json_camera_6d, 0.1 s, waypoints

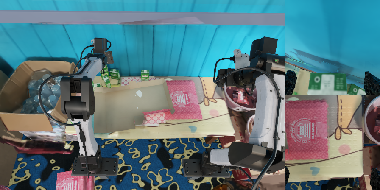R 355 -54 683, 1 9 100, 100 4 -1, 94. L -238 -209 955, -24 -24 94, 96 -22 18, 80. Camera 854, 1 -55 -83
{"right": {"position": [0.355, -0.054, 0.683], "rotation": [0.036, -0.995, 0.088, 0.999, 0.035, -0.009], "gripper": 0.094}, "left": {"position": [-0.238, -0.209, 0.955], "rotation": [-0.168, -0.946, -0.278, 0.957, -0.224, 0.183], "gripper": 0.080}}

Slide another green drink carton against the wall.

{"right": {"position": [0.355, -0.054, 0.683], "rotation": [0.036, -0.996, 0.087, 0.999, 0.035, -0.009], "gripper": 0.094}, "left": {"position": [-0.239, -0.197, 0.966], "rotation": [-0.170, -0.954, -0.246, 0.961, -0.216, 0.175], "gripper": 0.080}}
